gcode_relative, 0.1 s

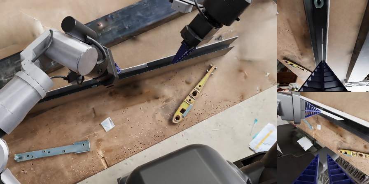R 347 -182 235, -18 68 -71, 18 -68 -71, 21. L 415 -23 118, -2 -30 -96, 100 -9 0, 2. Camera 189 -1 891, 17 -7 -98, -38 -92 0

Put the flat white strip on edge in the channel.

T1 G91 G1 X0.0 Y0.0 Z0.0 A0.0 B0.0 C0.0 S20.1
T2 G91 G1 X-0.1 Y0.0 Z-6.0 A1.5 B-0.1 C0.0 S0.0
